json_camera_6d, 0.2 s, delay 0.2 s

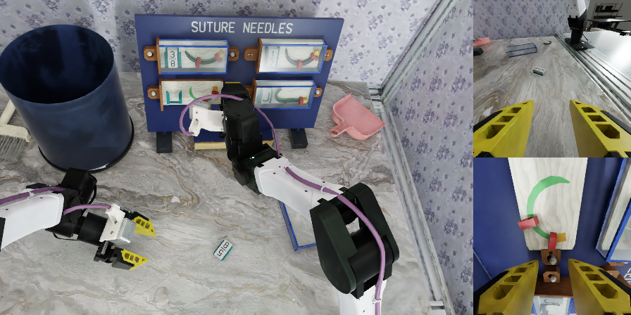R -14 -142 869, -13 -70 70, 8 -71 -70, 40. L -186 184 769, 88 38 29, -18 83 -53, 48. Camera 841, 11 -51 -85
{"right": {"position": [-0.014, -0.142, 0.869], "rotation": [-0.989, 0.035, -0.145, 0.078, -0.708, -0.701], "gripper": 0.040}, "left": {"position": [-0.186, 0.184, 0.769], "rotation": [0.443, -0.414, -0.795, -0.179, 0.828, -0.531], "gripper": 0.048}}

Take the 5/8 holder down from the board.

{"right": {"position": [-0.015, -0.146, 0.873], "rotation": [-0.988, 0.041, -0.147, 0.075, -0.709, -0.701], "gripper": 0.040}, "left": {"position": [-0.186, 0.184, 0.769], "rotation": [0.443, -0.415, -0.795, -0.179, 0.828, -0.531], "gripper": 0.047}}
